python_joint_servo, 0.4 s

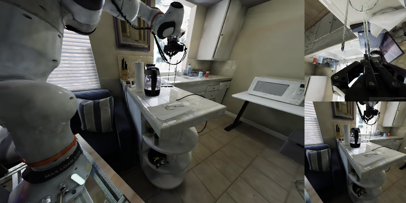R joints 23 25 -38 -78 54 131 -59, 822 -10 324, 66 32 -68, -46 89 -1, 4. Camera 26 -373 288, 75 51 -42, 57 -82 3
arm.servo_j([0.408, 0.440, -0.662, -1.358, 0.938, 2.286, -1.023])
arm.gripper.move(0.004)

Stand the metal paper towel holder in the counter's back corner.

arm.servo_j([0.416, 0.432, -0.675, -1.345, 0.902, 2.260, -0.966])
arm.gripper.move(0.001)
